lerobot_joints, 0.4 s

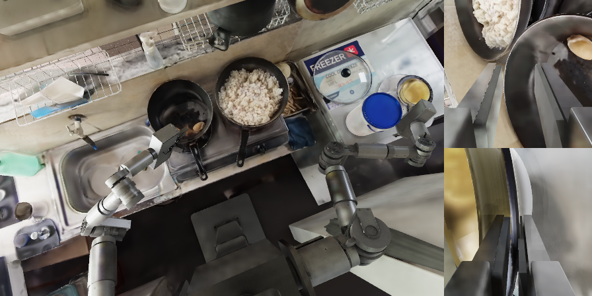R joints 148 -68 7 -94 -10 77 19, 346 -999 312, 55 -60 -58, -40 42 -81, 4. L joints -144 -87 141 -109 -42 79 75, 548 6 506, 38 -71 -59, -27 52 -81, 17. Camera 276 -40 1353, 19 -7 -98, -36 -93 0
{"right_j1.pos": 148.3, "right_j2.pos": -68.4, "right_j3.pos": 6.7, "right_j4.pos": -93.5, "right_j5.pos": -10.5, "right_j6.pos": 76.5, "right_j7.pos": 18.6, "right_grip.pos": 5, "left_j1.pos": -144.1, "left_j2.pos": -87.5, "left_j3.pos": 141.3, "left_j4.pos": -109.3, "left_j5.pos": -42.2, "left_j6.pos": 78.7, "left_j7.pos": 74.8, "left_grip.pos": 21}

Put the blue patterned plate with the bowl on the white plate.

{"right_j1.pos": 144.2, "right_j2.pos": -69.6, "right_j3.pos": 6.7, "right_j4.pos": -92.2, "right_j5.pos": -7.3, "right_j6.pos": 74.9, "right_j7.pos": 20.6, "right_grip.pos": 0, "left_j1.pos": -144.1, "left_j2.pos": -87.5, "left_j3.pos": 141.3, "left_j4.pos": -109.3, "left_j5.pos": -42.2, "left_j6.pos": 78.7, "left_j7.pos": 74.8, "left_grip.pos": 20}
